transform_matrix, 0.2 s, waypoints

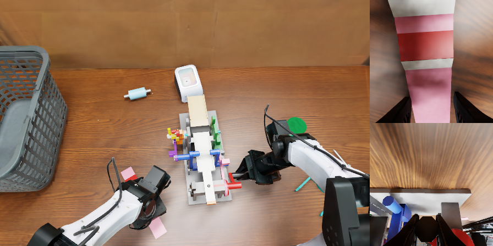R 265 -137 62, -5 58 -82, -100 -8 0, 18. L 160 153 14, 1 0 -100, 52 -86 0, 43. Camera 20 36 866, 48 0 -88, -2 -100 -1
right matrix: 0.064 -0.997 -0.047 0.265 -0.813 -0.079 0.577 -0.137 -0.578 0.001 -0.816 0.062; gripper: 0.018
left matrix: 0.856 0.517 0.009 0.160 0.517 -0.856 0.004 0.153 0.010 0.002 -1.000 0.014; gripper: 0.043

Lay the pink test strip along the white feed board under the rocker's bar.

right matrix: 0.066 -0.997 -0.046 0.265 -0.813 -0.080 0.577 -0.137 -0.579 -0.001 -0.815 0.062; gripper: 0.000
left matrix: 0.857 0.515 -0.003 0.157 0.515 -0.857 0.002 0.154 -0.002 -0.003 -1.000 0.011; gripper: 0.000
